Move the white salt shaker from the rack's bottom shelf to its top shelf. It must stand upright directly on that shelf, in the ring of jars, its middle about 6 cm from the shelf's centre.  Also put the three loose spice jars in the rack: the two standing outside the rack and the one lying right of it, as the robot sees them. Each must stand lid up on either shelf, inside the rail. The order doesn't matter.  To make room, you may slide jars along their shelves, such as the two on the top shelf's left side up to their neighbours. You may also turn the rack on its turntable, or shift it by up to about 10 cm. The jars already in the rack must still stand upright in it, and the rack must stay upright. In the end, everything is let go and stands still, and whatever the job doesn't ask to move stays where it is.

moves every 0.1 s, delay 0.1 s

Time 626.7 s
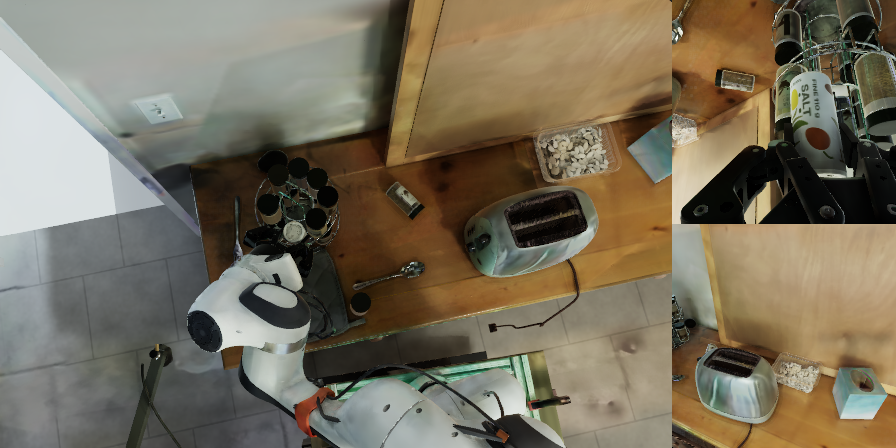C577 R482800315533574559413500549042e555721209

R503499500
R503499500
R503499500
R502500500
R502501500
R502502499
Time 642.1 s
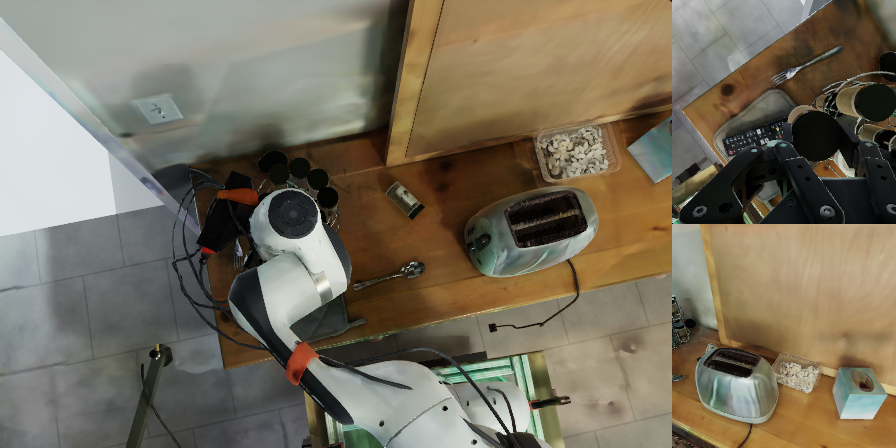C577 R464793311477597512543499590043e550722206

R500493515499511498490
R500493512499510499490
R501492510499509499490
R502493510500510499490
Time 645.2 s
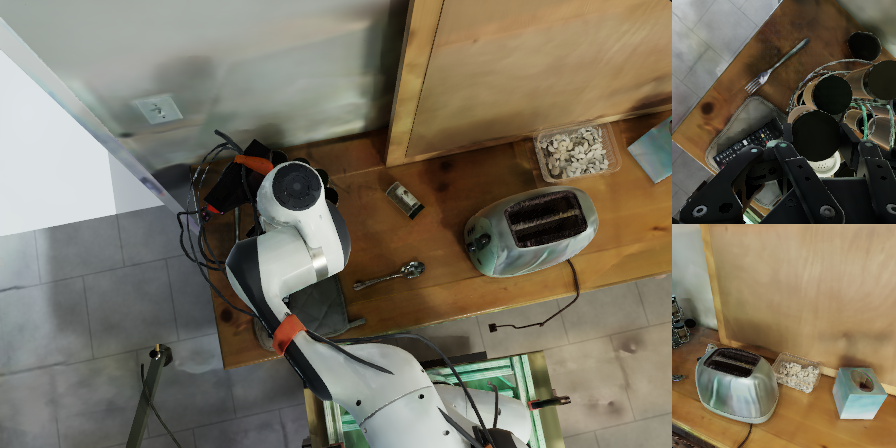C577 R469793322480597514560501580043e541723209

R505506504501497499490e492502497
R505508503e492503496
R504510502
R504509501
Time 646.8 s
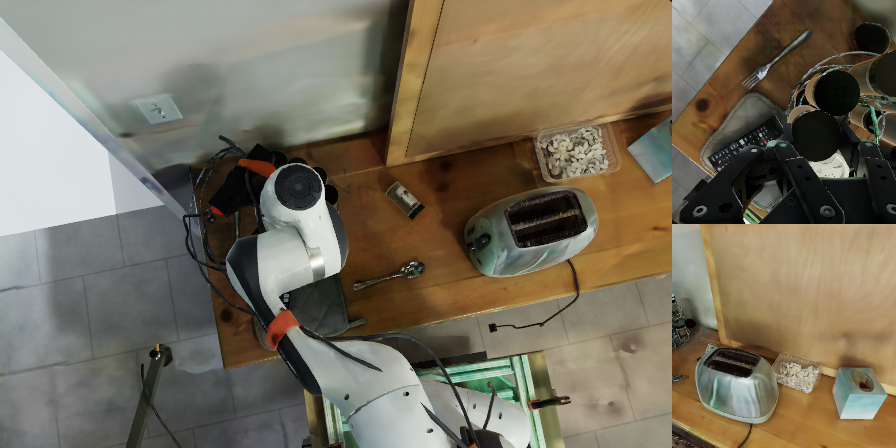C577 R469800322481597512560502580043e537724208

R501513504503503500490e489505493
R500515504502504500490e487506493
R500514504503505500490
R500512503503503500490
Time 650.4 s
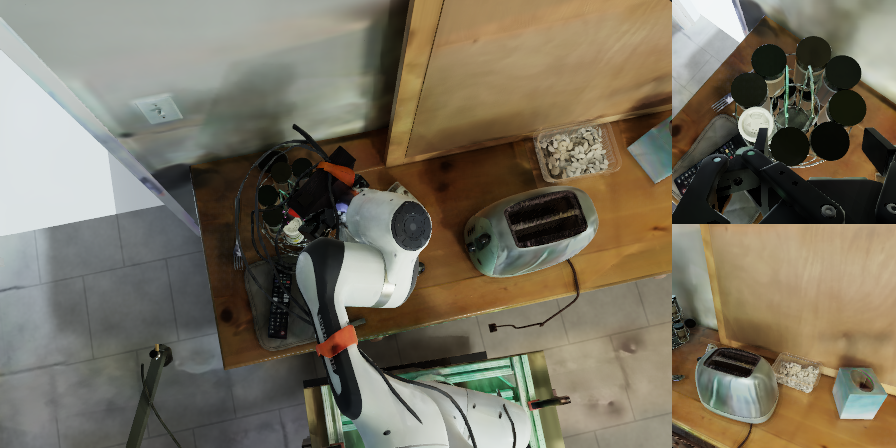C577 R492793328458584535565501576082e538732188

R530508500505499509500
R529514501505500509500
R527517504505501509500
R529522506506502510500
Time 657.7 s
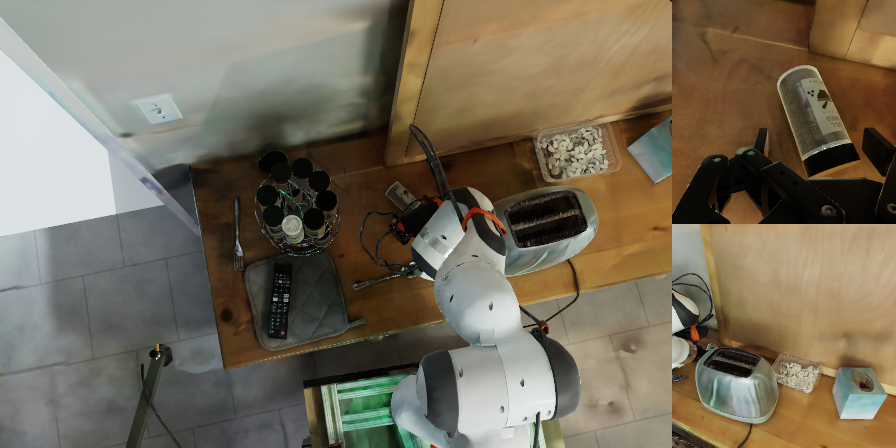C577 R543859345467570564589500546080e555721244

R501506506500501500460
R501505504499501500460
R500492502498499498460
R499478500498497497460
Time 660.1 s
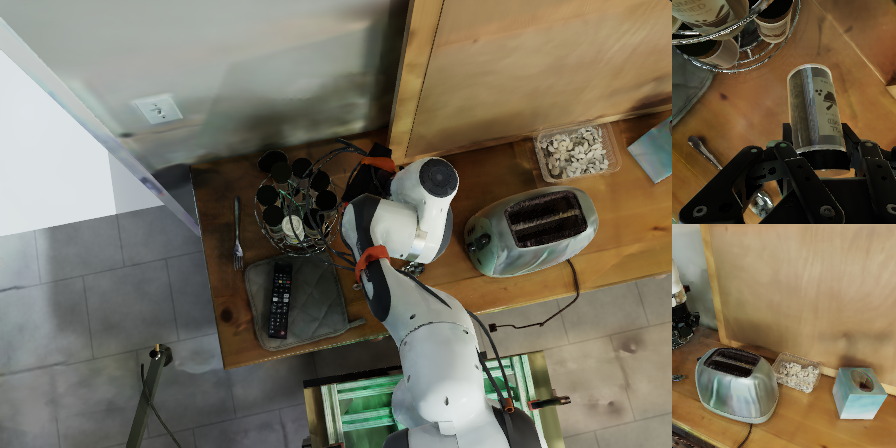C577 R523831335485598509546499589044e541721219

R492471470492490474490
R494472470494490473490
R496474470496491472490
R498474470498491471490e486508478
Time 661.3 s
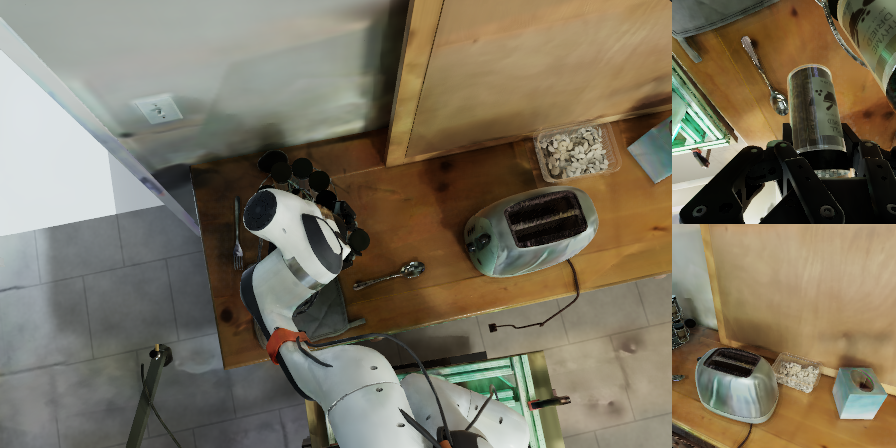C577 R512817311553585507503491600044e531726206

R496482478511486473490
R495483479512486474490
R494485481512484475490
R494487483513483476490
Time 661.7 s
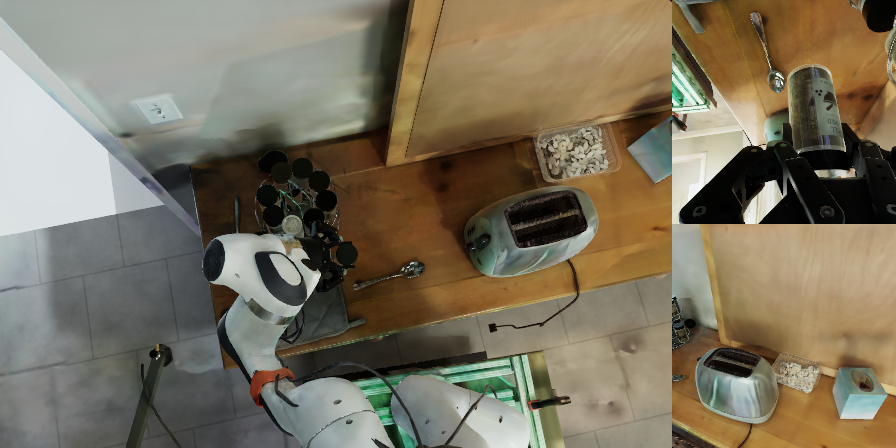C577 R507816305567571521483487598044e529729199

R493491485513482478490
R493493488514480480490
R491495492514478482490
R488498496514476484490
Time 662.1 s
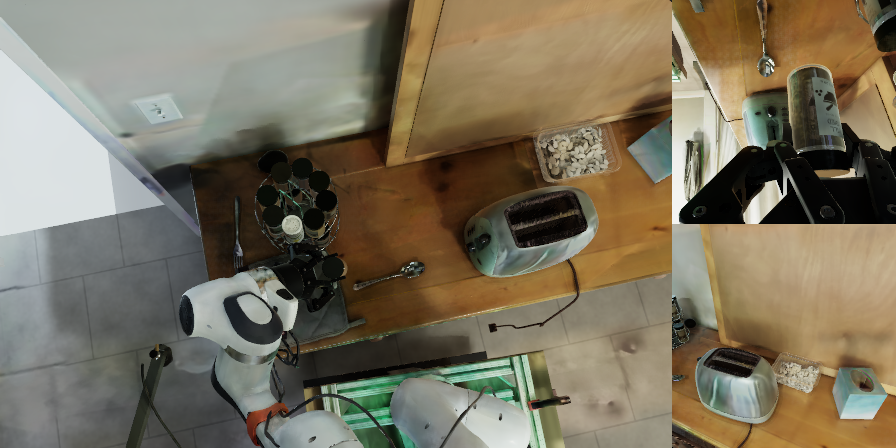C577 R502816300572559537464486592044e529732194

R485500500513475486490
R484502503512474488490
R482502505512473489490
R481502507512472490490
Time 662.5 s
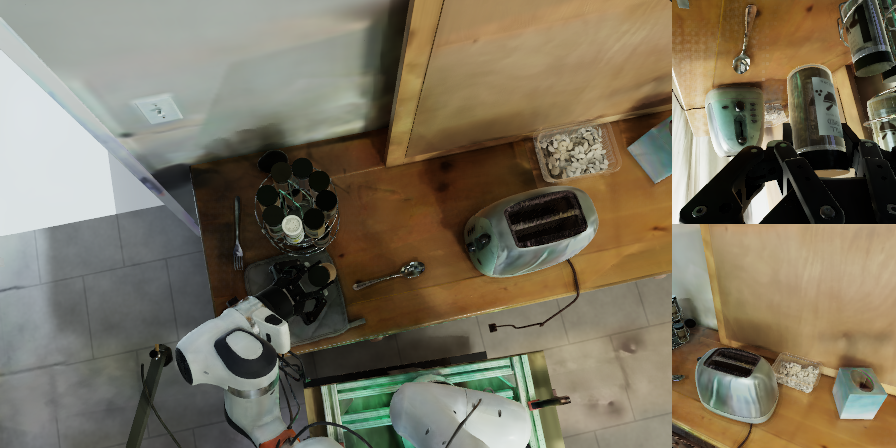C577 R495820298566550557441486580044e531734188

R480503509511471491490
R479504510510471492490
R479505511509471492490e510522466
R479505511508472493490e508522468
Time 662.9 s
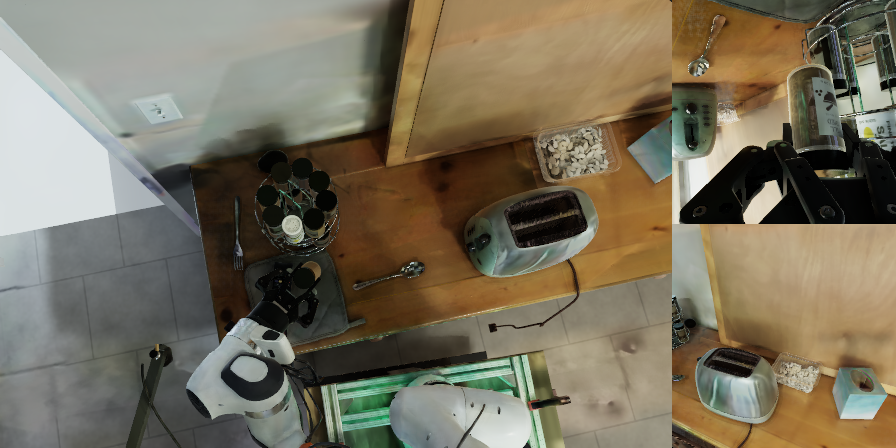C577 R485825299547544577419487557044e534737183

R487500510507479494490
R489497510507481494490
R489496510507483495490
R489496510507484495490
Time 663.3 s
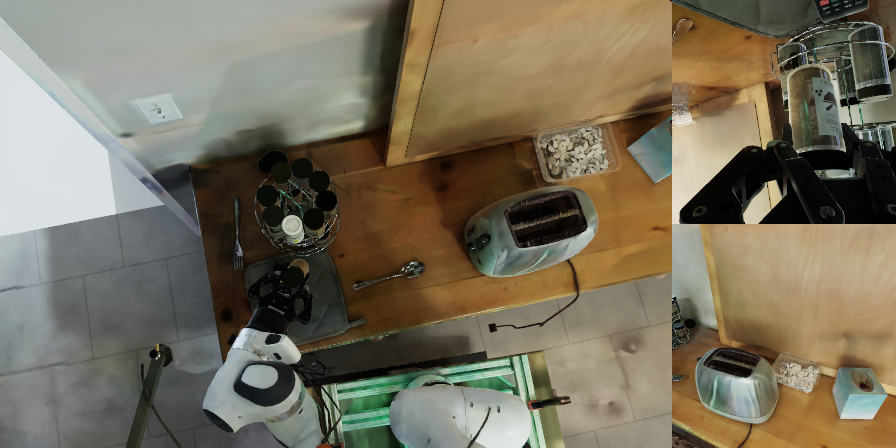C577 R480828301534542584410489542043e535738179

R491496509506486496490
R495494508506489496490
R496493508506491496490
R497492509506491496490
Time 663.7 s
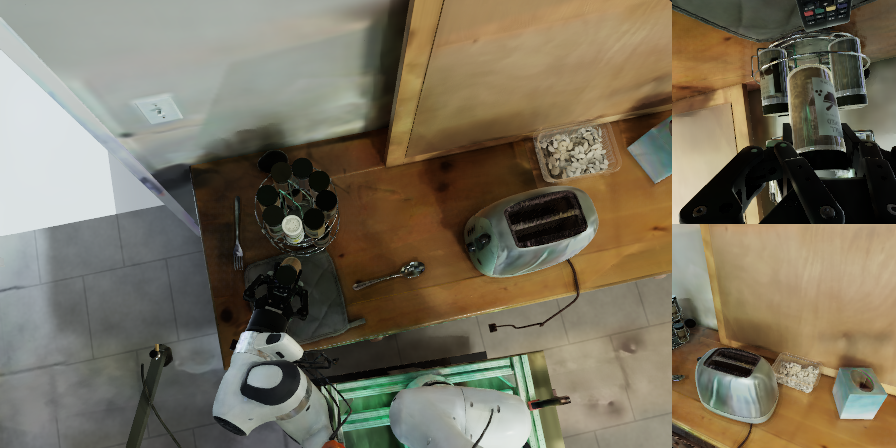C577 R476830302525541588405490531043e535740178

R496492510506491496490
R496492511506491496490
R496491511506492496490
R499491509506494497490
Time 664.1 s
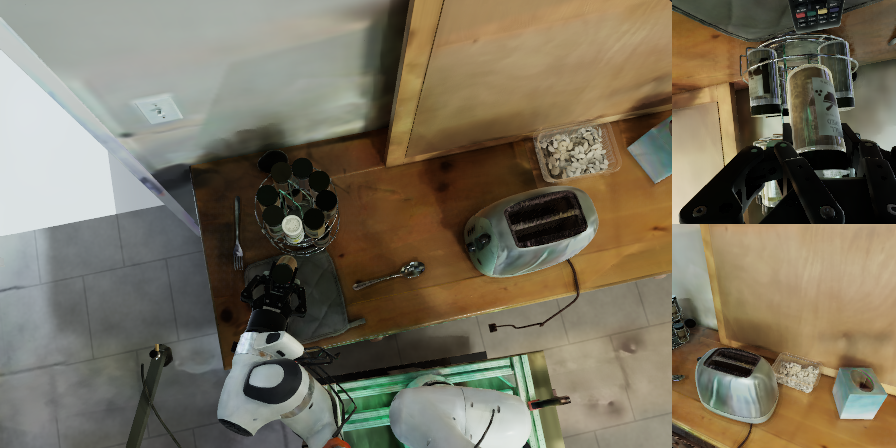C577 R473830303519540590403492524043e534740177

R501491508505496497490
R502491506505497497490
R503491506505497498490
R503491506506497498490
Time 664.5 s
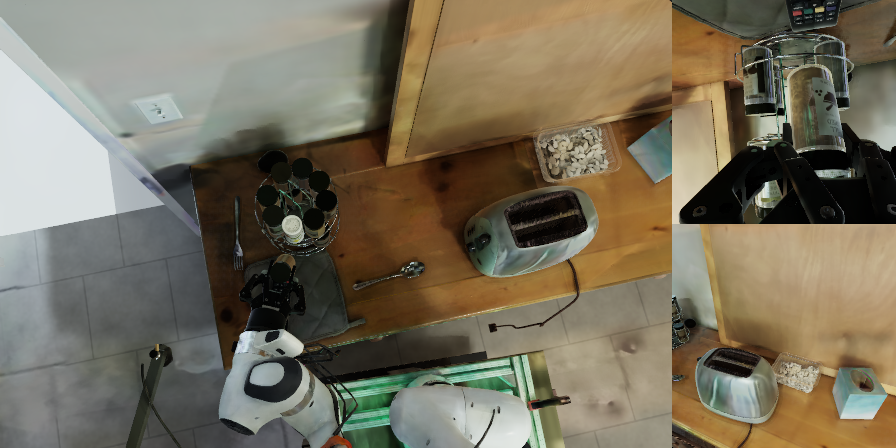C577 R473830304518540590403493522043e534741177

R503491506506497498490
R503491506505498499490
R502491504505498499490
R501492502505499500490
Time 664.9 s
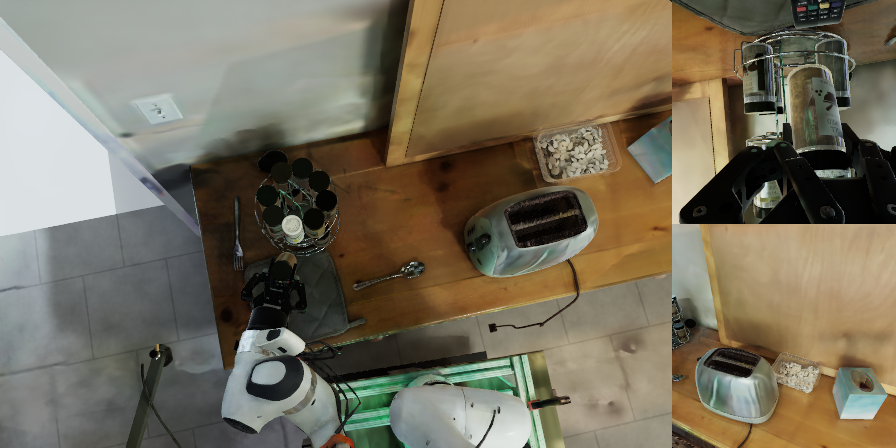C577 R473830305517539591402494521043e534741177

R500493501504499500490
R499494500504499500490
R499493499504499500490
R499494499504499500490
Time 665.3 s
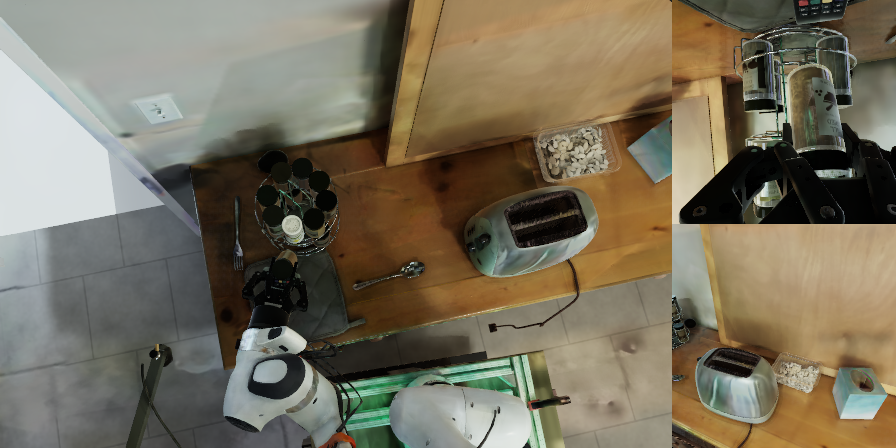C577 R474829306516539591402494520043e534741177

R499494499504500500490
R500495501505499500490e499508491
R502497503505499499490
R503499505505498499490
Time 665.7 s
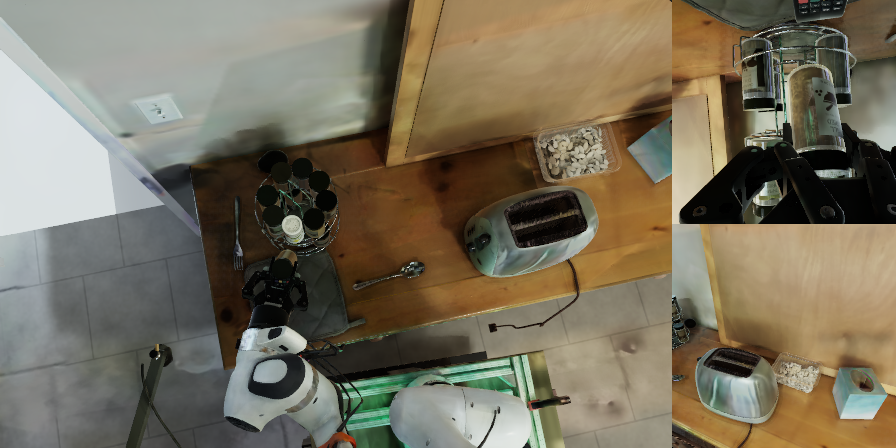C577 R474829306516538591402494520043e534741176

R504501507505498499490
R504502508505498499490
R500500500500500500490
R500500500
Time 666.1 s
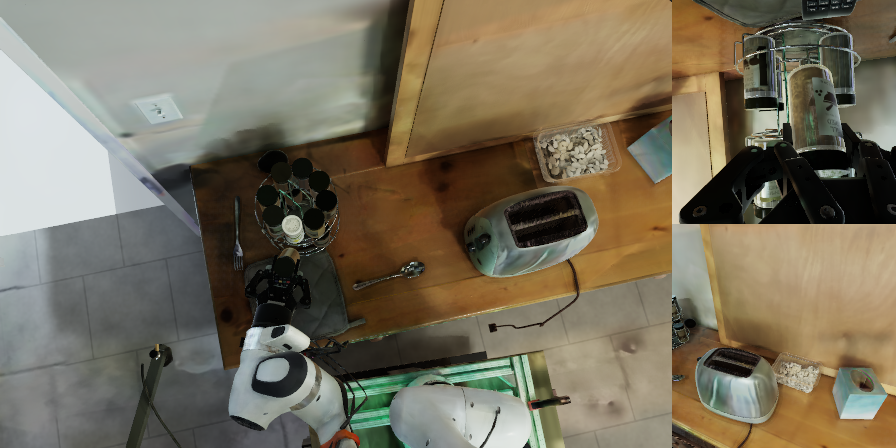C577 R475830307515536592402496518043e533742176

R499499499
R498499499
R497499499
R498500500
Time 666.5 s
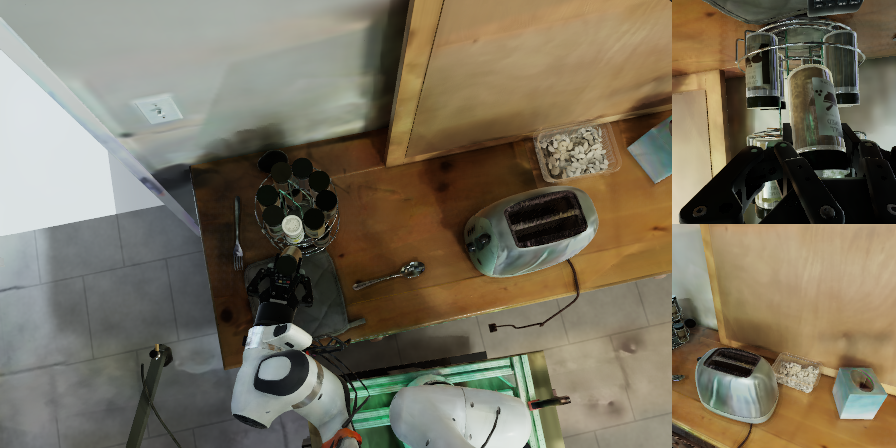C577 R476829308515536592402496518043e533742176

R498500500
R498500501
R499501502
R499501502
R500502503
R501502503
R501502504
R501502505
R501502504
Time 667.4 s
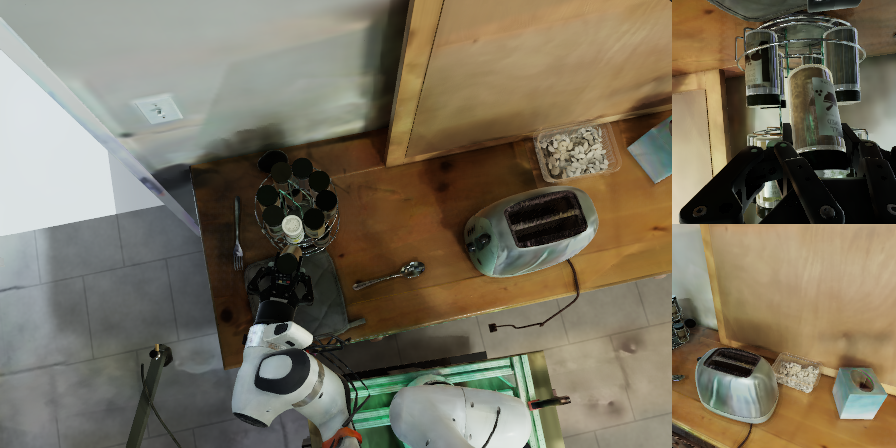C577 R476829309515536592402495518043e533742176

R500502503
R500502503
R500502503
R500502503
R499502502e500489514
R499503502e503479525
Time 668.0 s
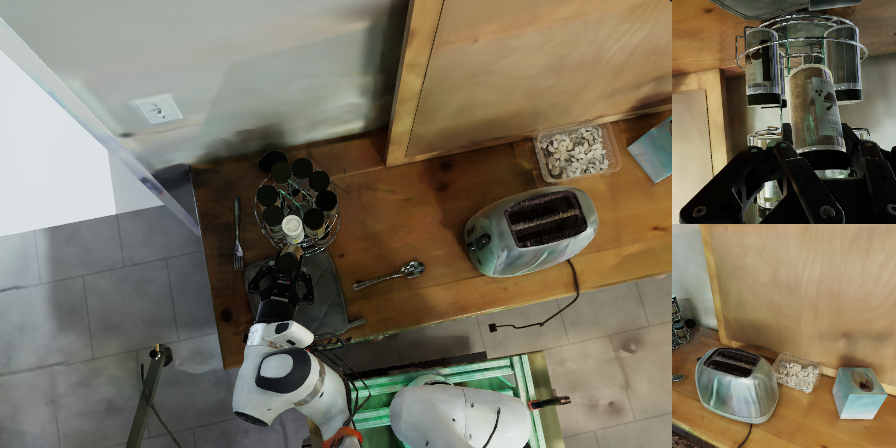C577 R477829309515536592402495518043e533742176

R500503502e507470536
R501505501497502501490e511461548
R500509498494502501490e515453560
R498515496492502502490e517449570
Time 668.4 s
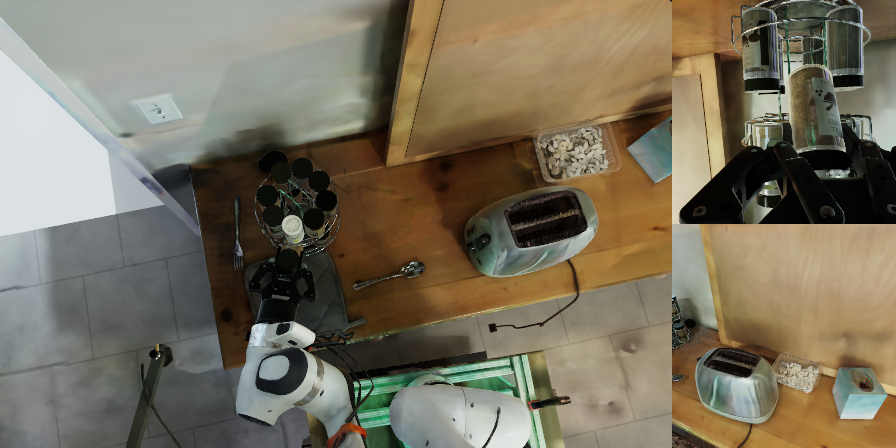C577 R477825311514529595401495516043e534740178

R498518496491502501490e515454567
R499520497491502501490
R499521496492501500490
R500518495493500500490
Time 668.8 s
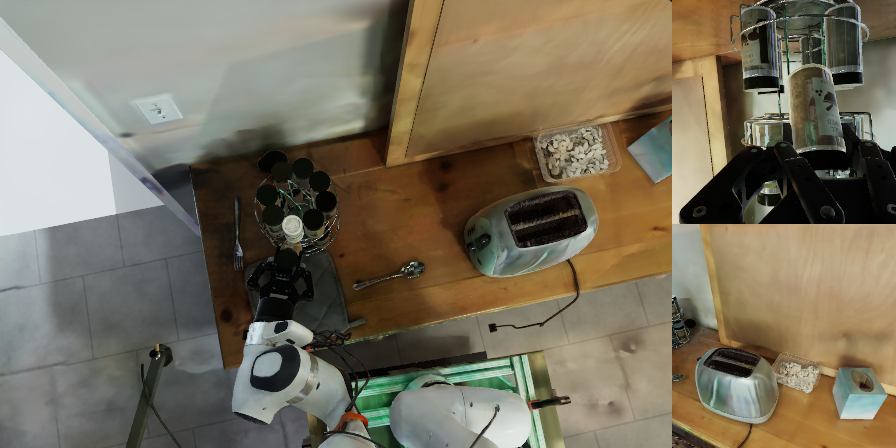C577 R476825311516533593402495519043e537730191

R500515493495499500490
R499510493
R499505494
R500501496
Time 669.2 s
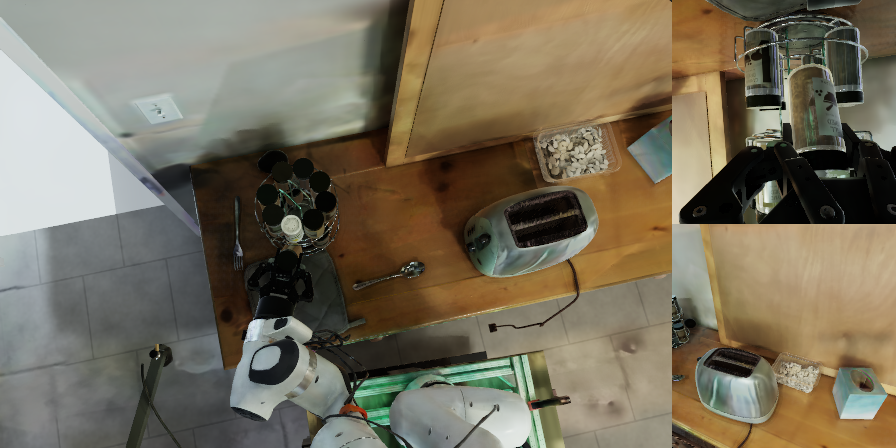C577 R476830310516538591402495519043e538728196

R502499498
R503499500
R504499501
R503498501
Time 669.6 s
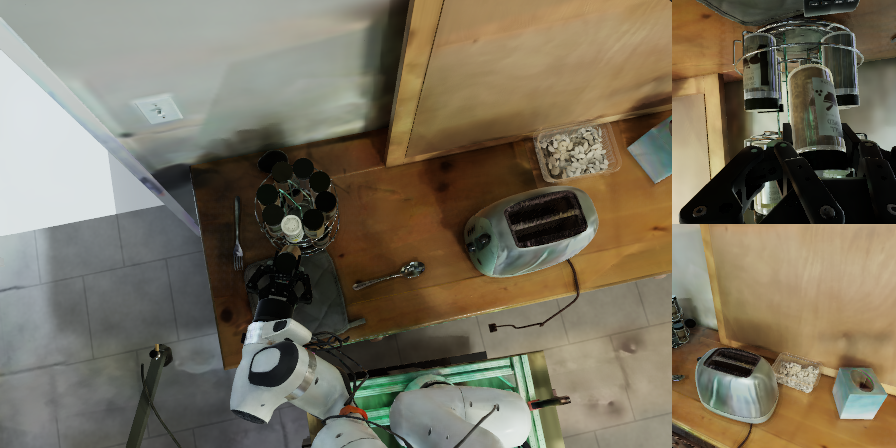C577 R476830309515538591402495518043e538727196

R502498501
R501498501
hold
hold
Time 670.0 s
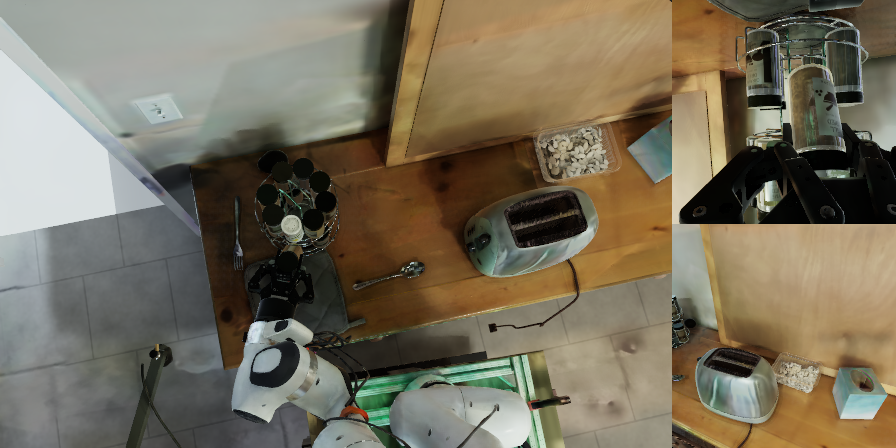C577 R477829310516537592402496519043e538728195

R499502499
R498502499
R499502499
R499502499
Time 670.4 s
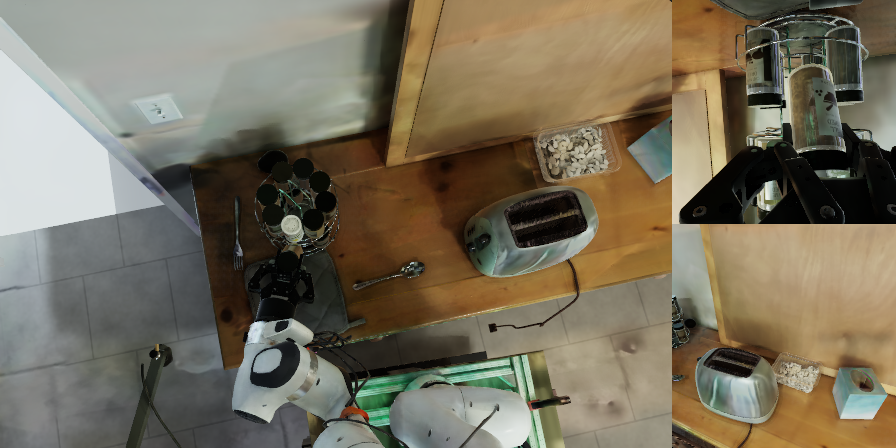C577 R476829310515537592402495518043e538728195

hold
hold
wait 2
R499502502502501499490
R499504504504503498490
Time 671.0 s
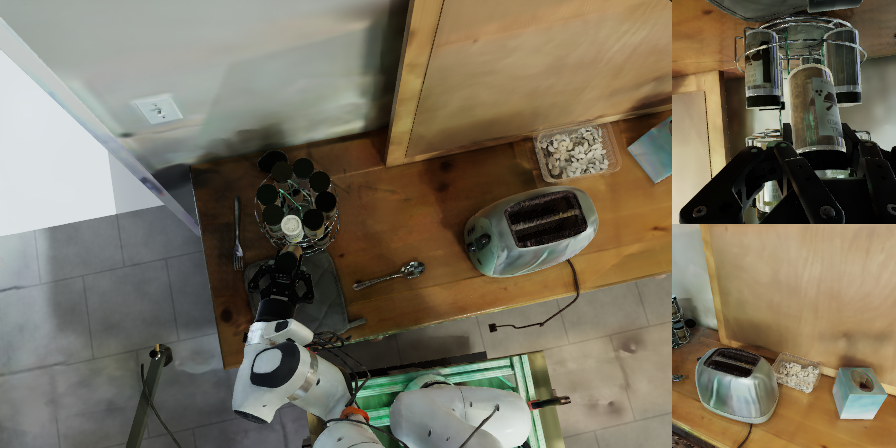C577 R476829309515537592402495518043e537728195

R498505506506504498490
R496502508506504498490
R495501510505503499490
R494499512504502499490
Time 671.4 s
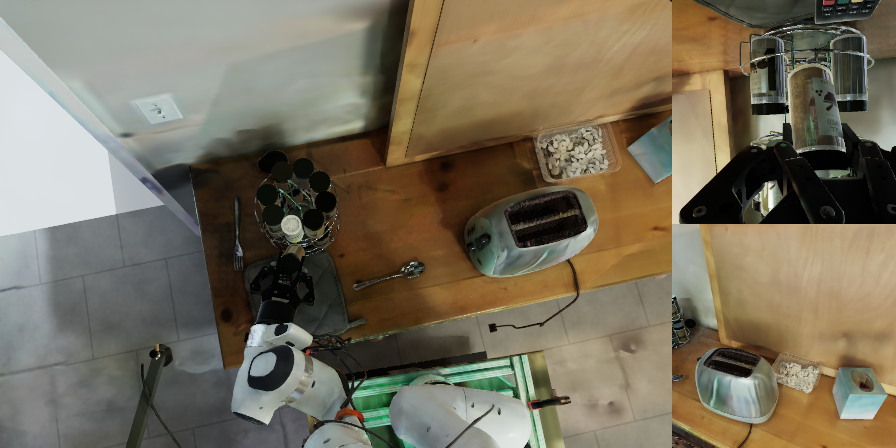C577 R477832309518533593402496520043e533730195

R495499513503501500490
R495497510
R494495508
R493494505
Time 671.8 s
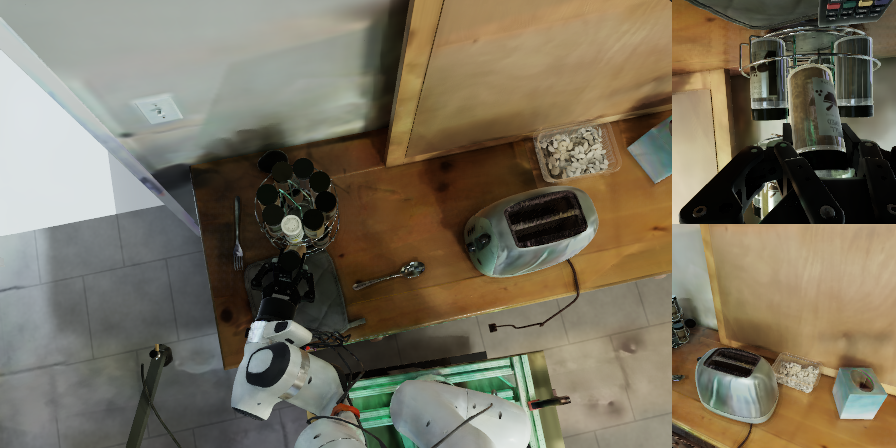C577 R478834312519531593402497522043e530730196

R492494504
R492494504
R492494504
R494494504
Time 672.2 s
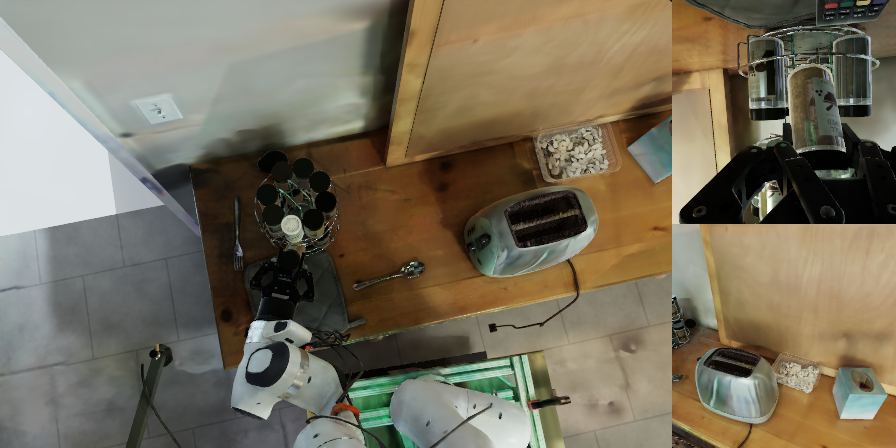C577 R477834312519530593402496521043e529730196

R497497503
hold
hold
R501502499
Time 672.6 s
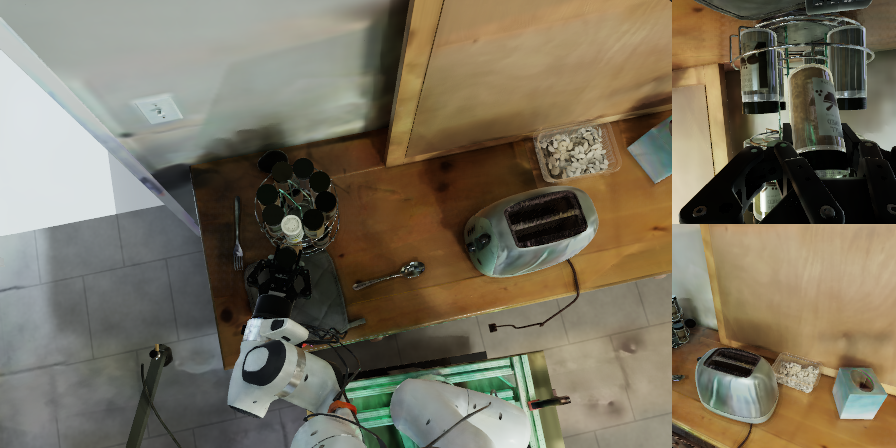C577 R476832313519530594402496521043e529730198

hold
hold
hold
hold
